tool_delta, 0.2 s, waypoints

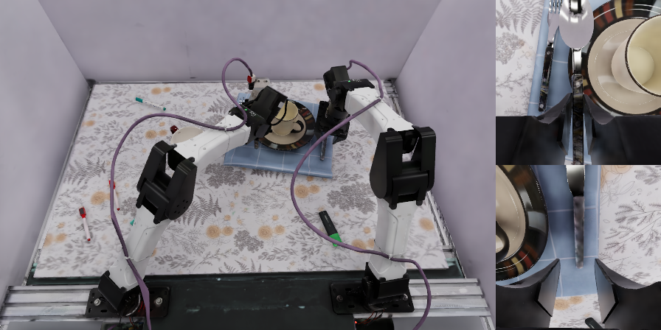R 254 768 564, 8 94 32, 97 0 -24, 42. L 30 747 598, -3 64 77, 100 1 3, 14. Camera 831, 1 86 52, 100 -1 0

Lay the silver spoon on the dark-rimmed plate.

R498501503500499500499 L509512498502502498486
